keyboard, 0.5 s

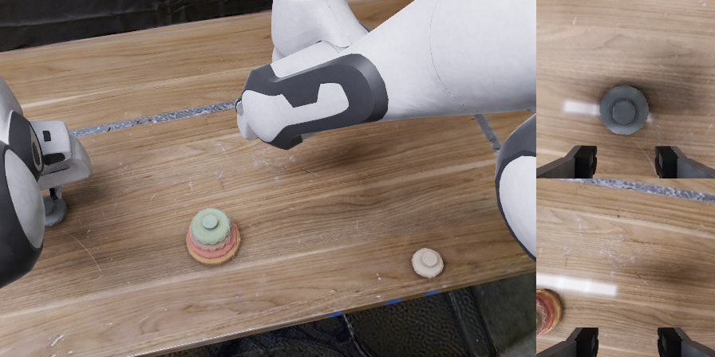R 53 701 548, 2 100 3, 93 -3 38, 41. L -385 805 481, -1 100 -2, 94 2 34, 41. Camera 888, 0 84 54, 100 0 0

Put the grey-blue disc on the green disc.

R> d24 r8 w15 e5 L> a1 f7 w1 x1
